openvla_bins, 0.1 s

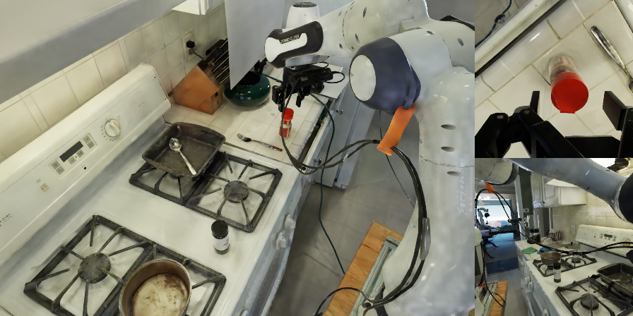R 184 -179 1076, 0 70 71, -92 29 -28, 70. Camera 783, 0 -70 -71

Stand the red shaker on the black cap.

128 128 128 128 128 128 201
